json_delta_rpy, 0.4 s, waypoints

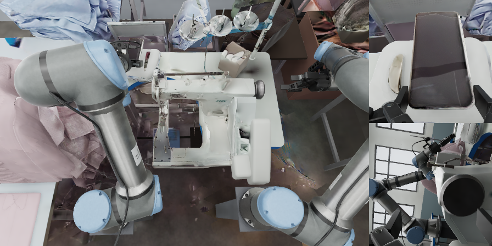R 486 -428 225, 0 100 0, 17 0 -99, 87. L 700 260 116, 70 -8 -71, -12 -99 -1, 79. Camera -14 11 997, 39 -1 -92, -2 -100 0

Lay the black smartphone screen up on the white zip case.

{"right": {"position": {"x": 0.0, "y": 0.2, "z": -0.1}}, "left": {"position": {"x": 1.1, "y": 12.8, "z": -27.8}, "rotation": {"roll": -0.4, "pitch": -0.7, "yaw": -0.6}, "grip": 0.44}}
